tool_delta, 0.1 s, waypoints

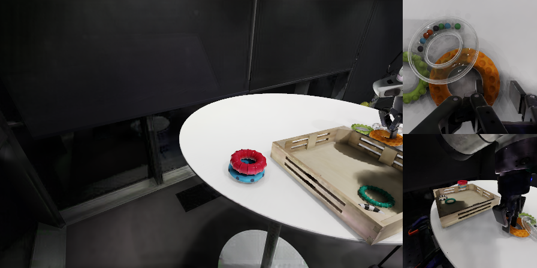R 613 332 526, 27 96 9, 37 -1 -93, 37. Camera 360, -2 48 88, 100 4 0

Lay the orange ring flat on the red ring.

R501494512501500503501
